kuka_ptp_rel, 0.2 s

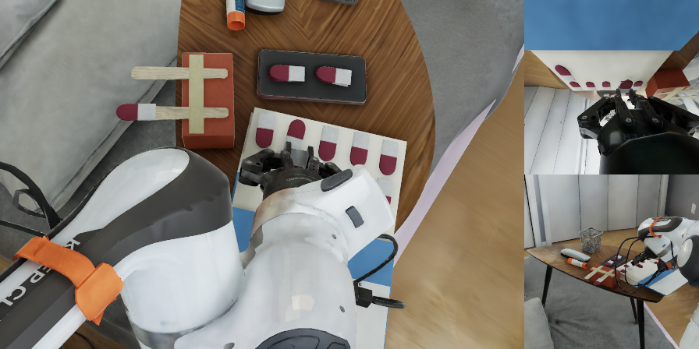R joints 79 -25 -127 -111 26 150 -68, 494 -522 42, 67 -2 -74, 10 99 6, 25. Camera 299 -480 629, 27 0 -96, 10 -99 3

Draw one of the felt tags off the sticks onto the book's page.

PTP_REL {A1 0.09, A2 -0.12, A3 -0.09, A4 -0.05, A5 -0.01, A6 0.20, A7 -0.10}
GRIP(0.0)
